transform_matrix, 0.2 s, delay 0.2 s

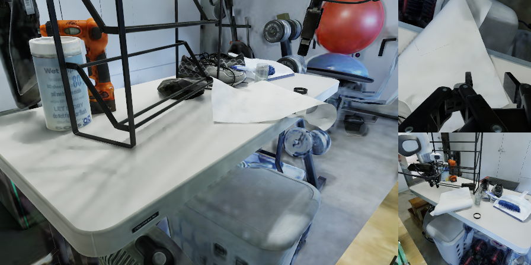R 409 -1 192, 12 3 -99, -43 90 -3, 45. Camera 64 648 280, 68 -60 -42, -66 -75 1
matrix: -0.892 -0.435 0.123 0.409 -0.435 0.900 0.028 -0.001 -0.123 -0.028 -0.992 0.192; gripper: 0.045

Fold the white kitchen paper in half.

matrix: -0.725 -0.688 0.037 0.446 -0.688 0.726 0.014 0.056 -0.036 -0.016 -0.999 0.091
